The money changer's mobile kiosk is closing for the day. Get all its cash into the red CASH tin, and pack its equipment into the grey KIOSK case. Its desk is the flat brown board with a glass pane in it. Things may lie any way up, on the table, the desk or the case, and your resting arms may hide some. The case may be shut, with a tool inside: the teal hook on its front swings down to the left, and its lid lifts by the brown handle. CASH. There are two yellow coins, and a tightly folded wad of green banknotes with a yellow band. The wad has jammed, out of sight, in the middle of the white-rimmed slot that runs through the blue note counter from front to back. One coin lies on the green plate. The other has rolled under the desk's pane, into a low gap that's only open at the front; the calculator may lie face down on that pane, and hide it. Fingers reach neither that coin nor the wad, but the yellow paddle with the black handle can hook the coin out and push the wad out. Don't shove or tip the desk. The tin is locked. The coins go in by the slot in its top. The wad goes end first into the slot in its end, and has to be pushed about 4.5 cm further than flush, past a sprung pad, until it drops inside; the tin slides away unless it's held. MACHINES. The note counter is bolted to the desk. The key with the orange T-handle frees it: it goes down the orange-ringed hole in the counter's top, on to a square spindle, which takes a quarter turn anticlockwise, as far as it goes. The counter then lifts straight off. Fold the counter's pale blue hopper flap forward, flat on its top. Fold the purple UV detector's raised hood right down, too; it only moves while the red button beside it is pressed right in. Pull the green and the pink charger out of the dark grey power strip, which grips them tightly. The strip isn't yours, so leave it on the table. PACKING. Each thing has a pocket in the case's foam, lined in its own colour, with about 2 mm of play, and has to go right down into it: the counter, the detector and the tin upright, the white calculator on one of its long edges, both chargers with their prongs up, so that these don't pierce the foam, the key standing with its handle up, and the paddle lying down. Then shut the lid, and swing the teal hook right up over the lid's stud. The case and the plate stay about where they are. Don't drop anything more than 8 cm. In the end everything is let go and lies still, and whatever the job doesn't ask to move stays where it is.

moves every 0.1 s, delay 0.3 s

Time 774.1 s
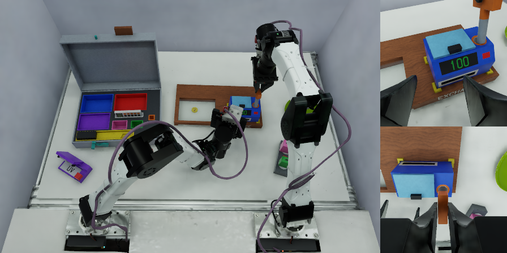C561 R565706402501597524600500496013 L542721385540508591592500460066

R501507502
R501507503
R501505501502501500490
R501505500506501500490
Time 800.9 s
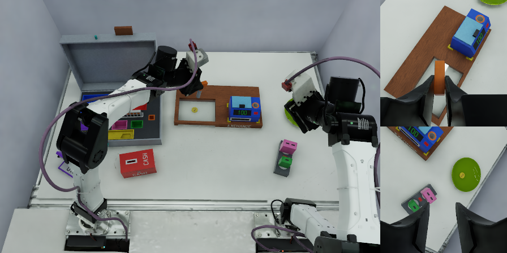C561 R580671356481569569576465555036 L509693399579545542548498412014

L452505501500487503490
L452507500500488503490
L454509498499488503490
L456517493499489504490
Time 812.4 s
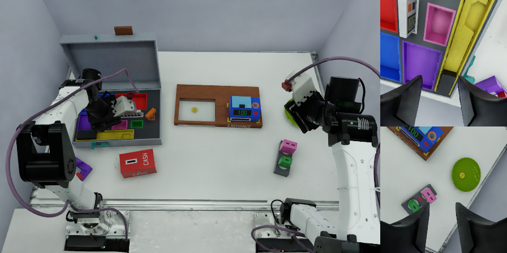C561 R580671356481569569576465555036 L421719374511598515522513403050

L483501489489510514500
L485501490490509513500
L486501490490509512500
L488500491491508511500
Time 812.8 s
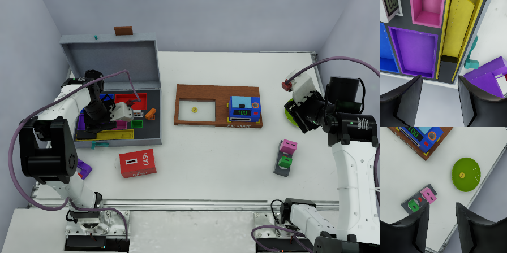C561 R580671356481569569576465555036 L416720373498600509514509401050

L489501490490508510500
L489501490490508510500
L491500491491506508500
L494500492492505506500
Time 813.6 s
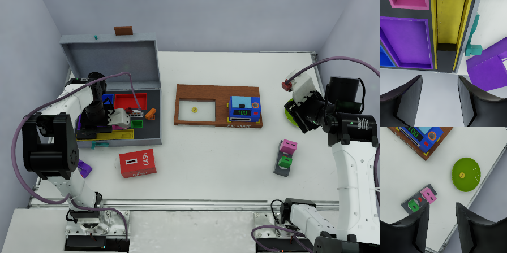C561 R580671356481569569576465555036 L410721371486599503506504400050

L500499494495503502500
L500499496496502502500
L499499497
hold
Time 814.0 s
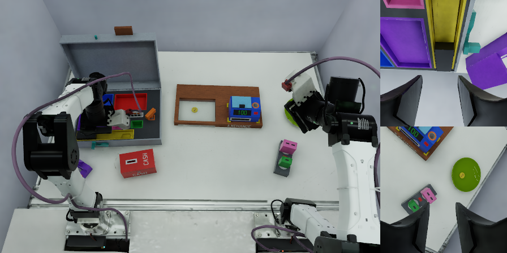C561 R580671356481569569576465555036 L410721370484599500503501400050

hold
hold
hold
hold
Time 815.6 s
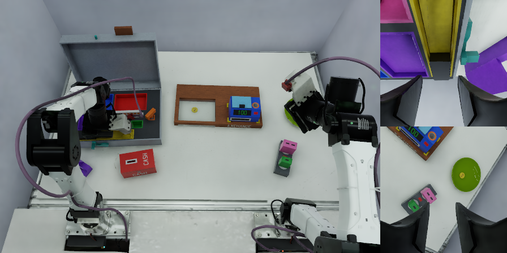C561 R580671356481569569576465555036 L410727370483598498502498400050

L497513500
L497513499
L497511498
L497508498
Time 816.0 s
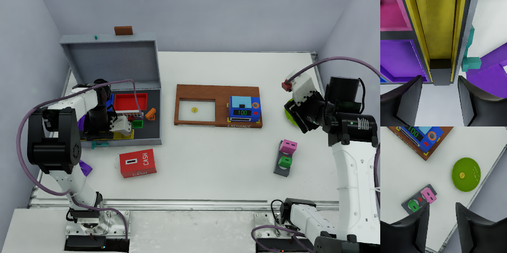C561 R580671356481569569576465555036 L410729370483598498501499400050

L497506499
L497506498
L497505498
L498503499
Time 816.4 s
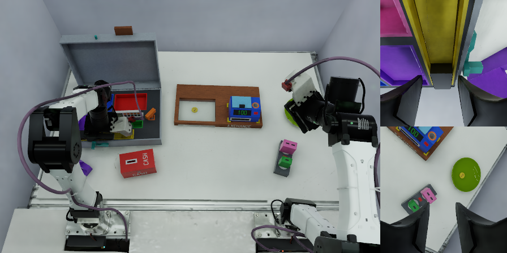C561 R580671356481569569576465555036 L410731370483598499501499400050

L499502499500499500467
L499502498500499499467
L500502498500499499475
L501501499500500499488
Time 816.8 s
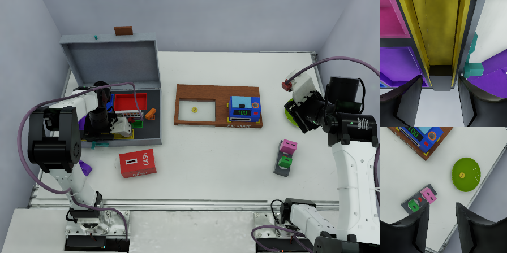C561 R580671356481569569576465555036 L409731370482598499502499400042

L500501499500500500488
L500501499500500500488
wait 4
L500498499
L500495499
L500488499
L500481499
L502471500
L503460500
L512446498501495500490
L520437495502491500490
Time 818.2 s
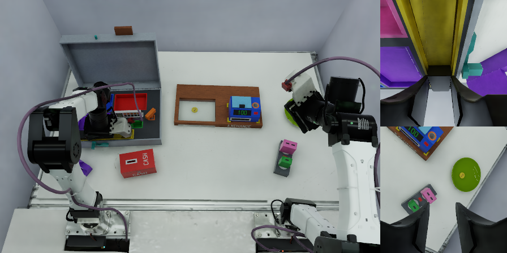C561 R580671356481569569576465555036 L409731369482598498502498400030

L532432489501485500490
L541432483500481500490
L546444477499477500490
L546457472499474499490
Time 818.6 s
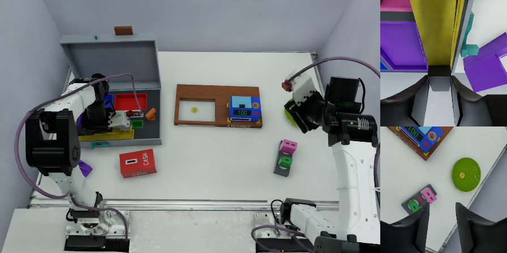C561 R580671356481569569576465555036 L412719370482598499508500400030

L534471473498478499490
L535482475498477499490
L539488478499476500490
L536491484500480500490
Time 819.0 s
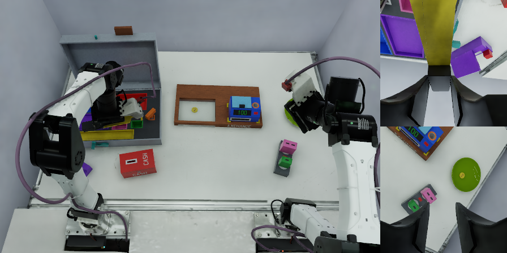C561 R580671356481569569576465555036 L425707366483598495526500403030

L541494484500479499490
L542495483500477499490
L536494486501480499490
L541495485501479499490
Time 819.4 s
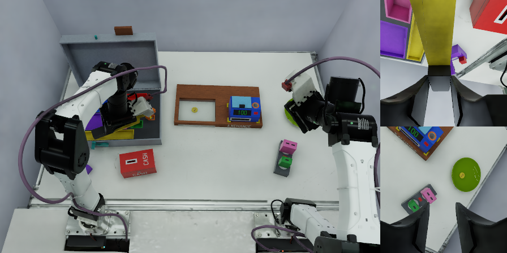C561 R580671356481569569576465555036 L434707361484598491542499409030

L543495484501477499490
L537494487500479499490
L541495486500478499490
L543495484500476499490
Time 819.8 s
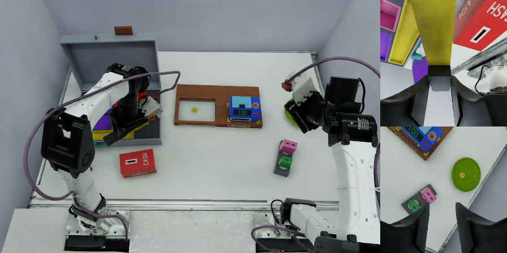C561 R580671356481569569576465555036 L444709357486598489558500419030

L537494486500480500490
L542494484500479499490
L544494484500477499490
L538493486500480499490
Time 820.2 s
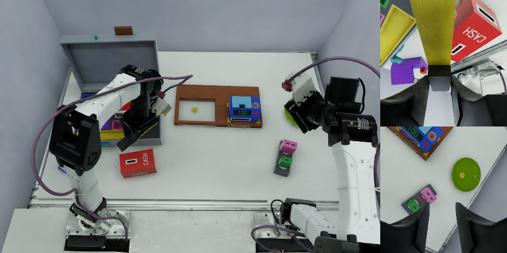C561 R580671356481569569576465555036 L455711354488598487572500431030

L542494484500479499490
L544495483500477499490
L539494486500480499490
L543497486500479499490
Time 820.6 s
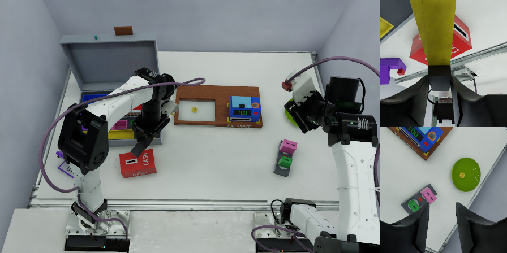C561 R580671356481569569576465555036 L465712350490598485583500445030

L545499486501477498490
L539499489501481498490
L540508490501482498490
L538516491502483497490
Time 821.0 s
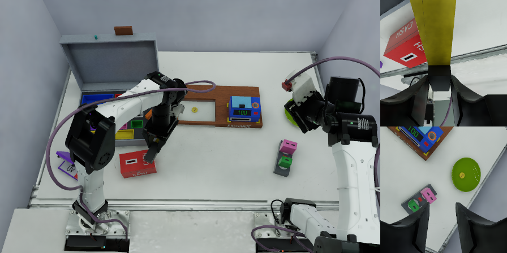C561 R580671356481569569576465555036 L474714346492598483592501461030

L537521493502484497490
L536527491501484497490
L536531491501485498490
L535533491501485498490
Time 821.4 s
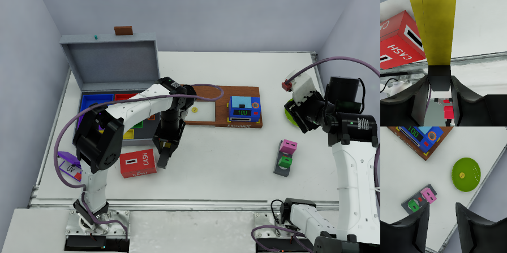C561 R580671356481569569576465555036 L483719343495598483597501476030

L529522493501489498490
L525519495502491497490
L522516497502493496490
L519517496501494497490
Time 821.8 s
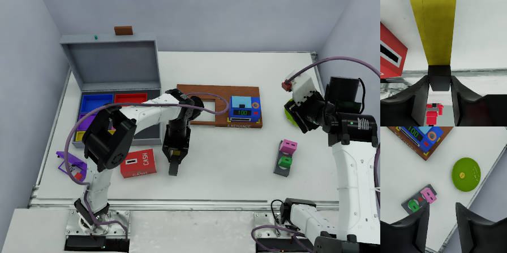C561 R580671356481569569576465555036 L490730341496598482599502488030

L518517495500495498490
L517510496500497498490
L514507496501498498490
L512505496
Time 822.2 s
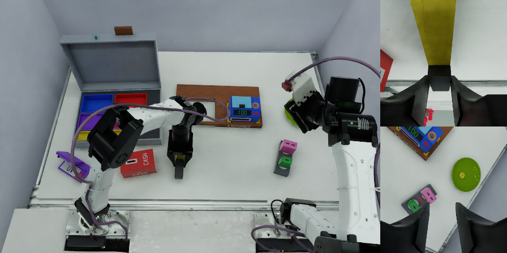C561 R580671356481569569576465555036 L493736341498598483600501494030

L511505495
L510506495
L510504496
L509504495
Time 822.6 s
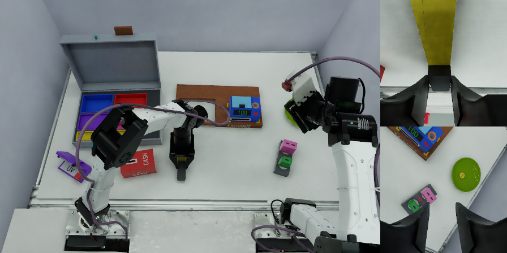C561 R580671356481569569576465555036 L494739341499599484600500496030

L509504496
L508504496
L507503496
L507503496
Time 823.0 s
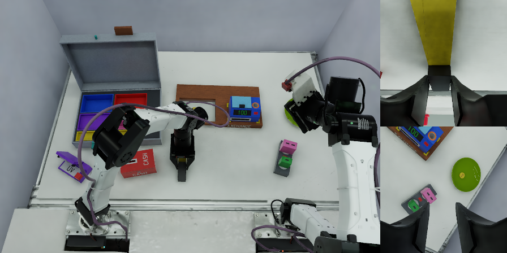C561 R580671356481569569576465555036 L494741341499599483600500497030

L507503496
L507503496
L507503496
L506503497
L506503498
L504503499
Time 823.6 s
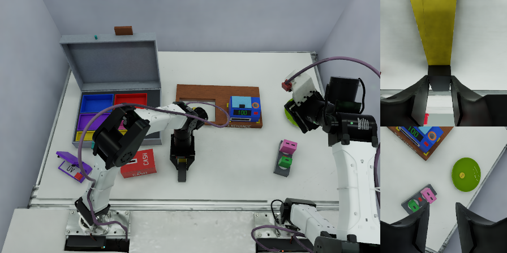C561 R580671356481569569576465555036 L495741340500598483600500497030

L503502500
L503502500
L503502500
L503502501
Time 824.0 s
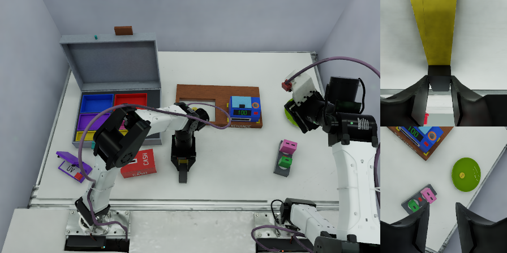C561 R580671356481569569576465555036 L495741339500598483600500497030

L503502501
L502502501
L502502501
L503502501
L502503501
L502502501
R488509497501503502519 L502502501500500499521
R476517494501505504519 L503502501500500499521
R473520493501506504514 L502502501500500500519
R472520494502509505500 L499493500
R474520498504513506500 L498489501
R471523497504514506500 L498487502
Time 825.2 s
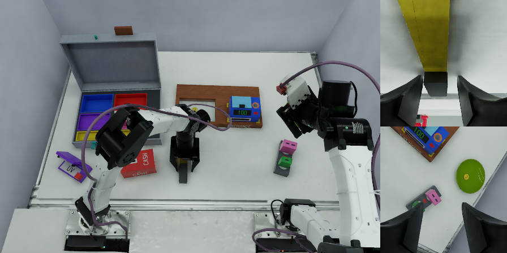C561 R574676353478570569576467557055 L497744339500599483600499496050

R471524497504516507500 L498482502
R472521499505518507500 L497476503
R473520501506518508500 L497472504
R472520501507519508500 L497466506502500499500
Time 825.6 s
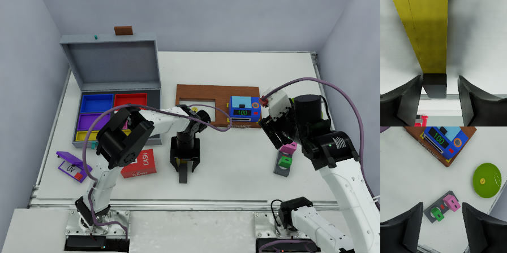C561 R562683349478568570579471554055 L497744339500599483600499496050

R472520501507519508500 L496461508503501498500
R471520501507519508500 L495456510504502497500
R471521501507519508500 L494456515508504495500
R470523501507519509500 L492460519511507494500
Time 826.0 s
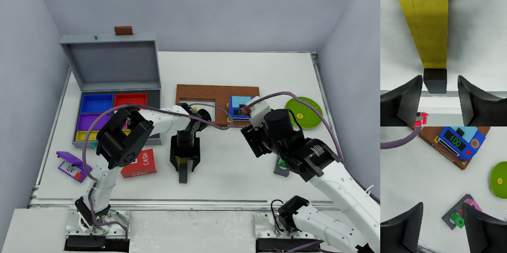C561 R551691347480566573584474547055 L496741339499598482600500496050

R470522500507518509500 L488465522513508493500
R470521500507518509500 L485470525514509493500
R469520499507517509500 L484475526515509493500
R469521499508517510500 L485477527516510493500
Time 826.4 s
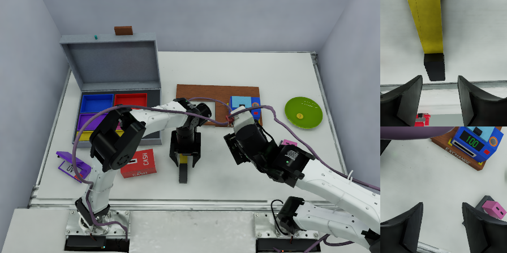C561 R540699344483564575590478539055 L497733342504599489600495492050

R469522498508517510500 L487477528517511492500
R469522498508517510500 L488476529518511491500
R469520498508516510500 L488476530518511491500
R467518498508515510500 L489476531519511491500
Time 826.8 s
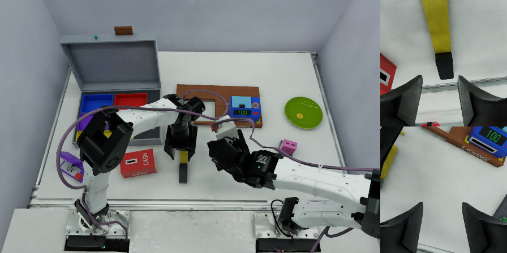C561 R528708342488562577594482530055 L493729347509600498598491484050

R464513499509515511500 L489476532519511491500
R462511499510514512500 L490476531519511491500
R462512498510514511500 L490475532519511491500
R464514497509514510500 L490475532520511490500
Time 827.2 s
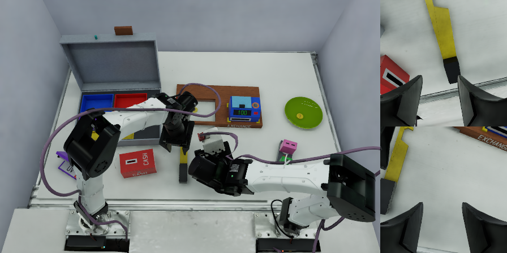C561 R518718339493561579597486520055 L490726352516598509595486473050

R465514498509514510500 L491475531520511490500
R467515497509513509500 L491473532521512490500
R471516496509513507500 L492471534522513489500
R478513497508511504500 L495472531520512489500
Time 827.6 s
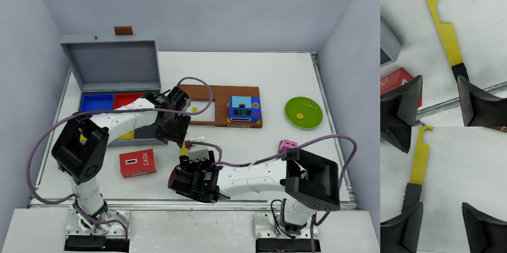C561 R504725337495558581599494510055 L487724358524595520592484464050

R491505500508509502500 L494471533521513488500
R503498503507506499500 L494469535523515487500
R510493504507504498500 L492467537525516486500
R509493504507503497500 L492464539527517485500
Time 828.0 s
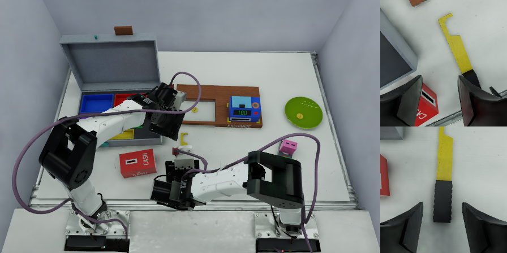C561 R493732334498556583600503501055 L484721365533590530587484453050

R508493504507502496500 L494461540528518485500
R508493504507502496500 L495460540529519485500
R507494503506501496500 L495464540530519485500
R505496502504500497500 L494467538530519485500
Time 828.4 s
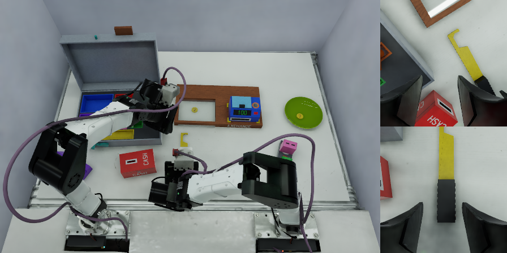C561 R494732335499555584600504498055 L479717373546580539579483442050

R503498502502500498500 L496477535529518486500
L498482532527517488500
L501487528524515490500
L502491523520512492500
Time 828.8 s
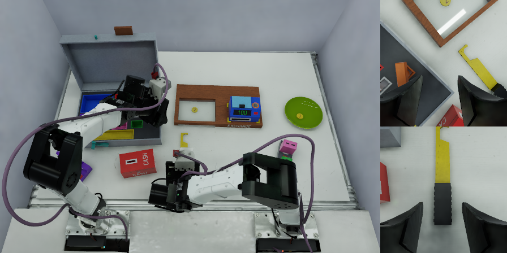C561 R495730335501551586600502497055 L476715382559566546570486430050

L501491520518510493500
L500489518516509493500
L499488517515507494500
L498489515514507495500
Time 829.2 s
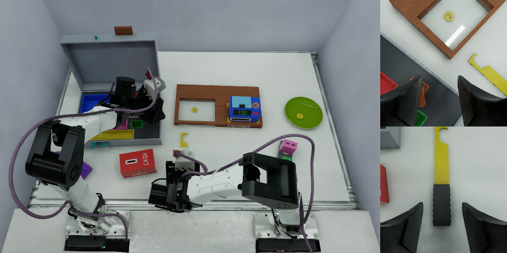C561 R496730335502550586600501497055 L475718387568556547562491422050

L498490513513506495500
L498491513512506495500
L497491512511505496500
L498489510510504497500
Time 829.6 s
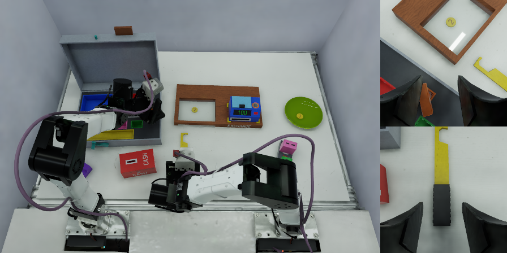C561 R496730335502550586600501497055 L475719390572550548558494419050

L498486508509503498500
L499485507508503498500
L498486506507503498500
L498487506507503498500
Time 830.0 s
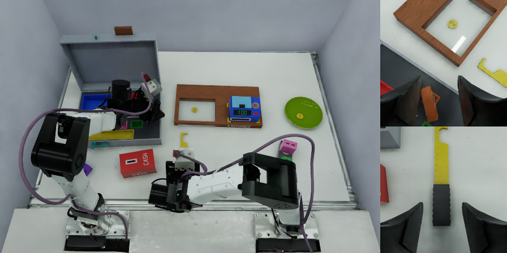C561 R496730335502550586600501497055 L475720391574547548556495417050

L498488506506502498500
L499490504505501499500
L500493502503501499500
L501495501
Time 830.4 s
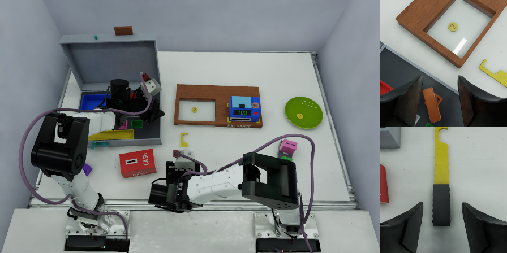C561 R496730335502550586600501497055 L474719392576544548555498416050

L500496500
L499497500
L499497500
L499497500
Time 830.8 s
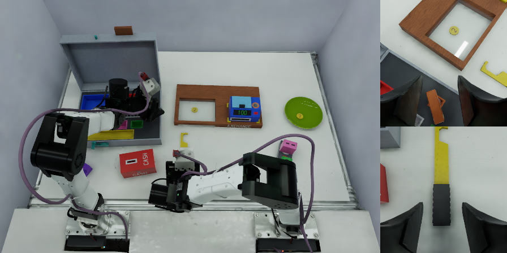C561 R496730335502551586600501498055 L475718393577542548554499416050

L499498500
hold
hold
hold
hold
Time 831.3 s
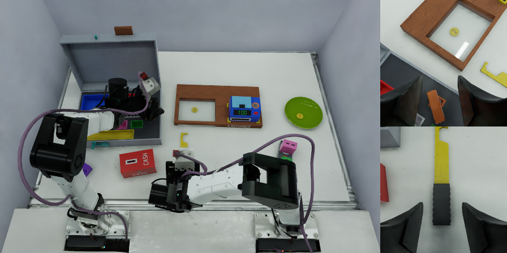C561 R496730335502551586600501498055 L475716393577542549554500416050

R500503502
R499506504
R499510506501500499500
R498513509
R499515511
R499514511
R498510508
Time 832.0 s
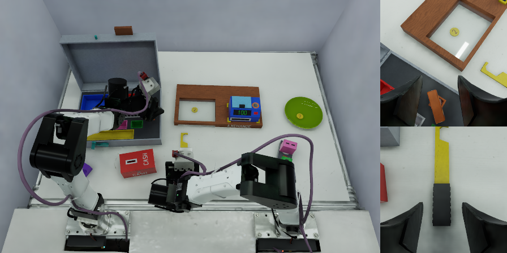C561 R495732336502551586600499498055 L474716393577542549554500416050

R496509507
R496508506
R498509507
R499508506
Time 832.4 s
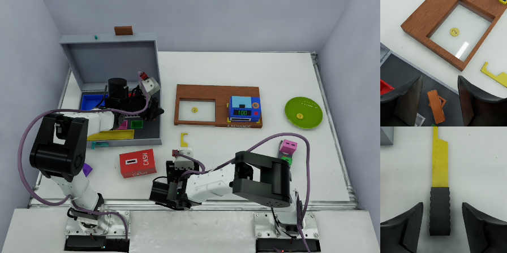C561 R496736338503551586600498498055 L474716393577542549554500416050

R499508506
R498508506
R498507505
R499506504
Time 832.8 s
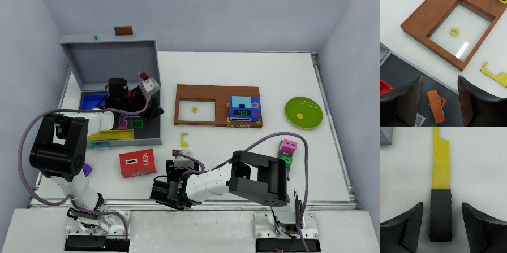C561 R496738340503550586600498498055 L474717393577542549554500416050

R498503503
R499502502
R499502502
R499502502
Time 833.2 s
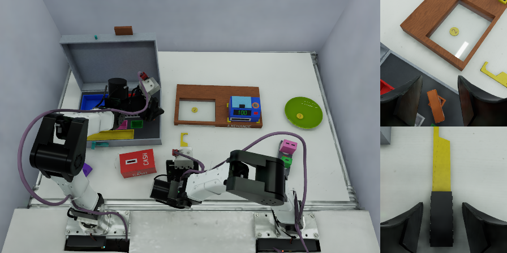C561 R496739340502550586600499498055 L474717393577542549554500416050

R500501502
R500501501500500501461
R500500500500500501461
R499500500500500501472
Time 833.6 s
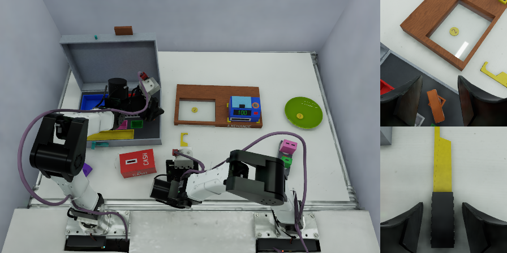C561 R495740341502550586600500498055 L474717393577542549554500416050

R499499500500500500487
R499499500500500500487
R499499500500500500487
hold
